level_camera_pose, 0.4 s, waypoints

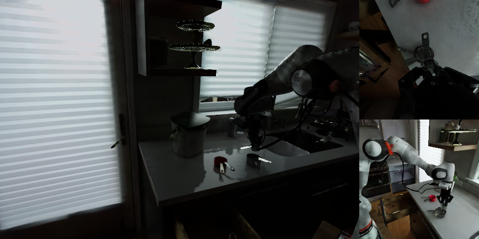R 449 430 925, 18 98 -6, -6 7 100, 22. Camera 537, 1 29 96, 100 -2 0
R612608481518598494494507600022

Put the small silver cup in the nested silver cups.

R611606479516598494491508599038
